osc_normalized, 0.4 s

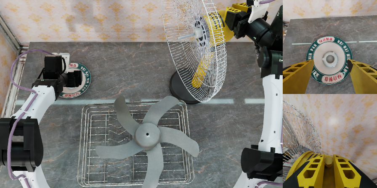R 540 -264 458, 86 49 -16, 50 -87 0, 17. L 521 305 90, 65 1 -76, 0 -100 -1, 77. Camera -27 -4 1029, 44 0 -90, 2 -100 1

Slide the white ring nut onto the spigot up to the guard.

[-0.003, 0.002, 0.000, 0.000, 0.000, 0.000, 1.00, -0.004, 0.001, 0.000, 0.005, -0.003, 0.002, -0.67]
